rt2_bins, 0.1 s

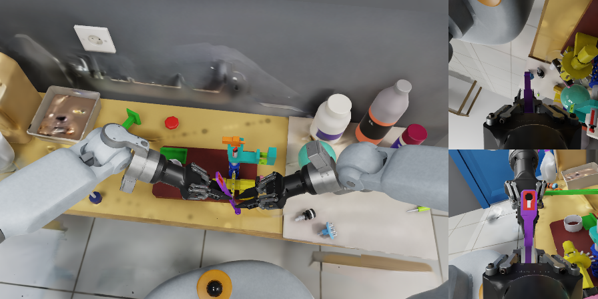R 352 -103 168, 9 86 -51, 90 -28 -32, 24. L 369 -79 188, -36 -81 -45, 92 -23 -33, 15. Camera 84 -4 991, 45 -10 -89, -23 -97 0

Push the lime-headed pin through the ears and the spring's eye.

0 127 120 132 128 128 128 197 128 128 128 128 128 128 255
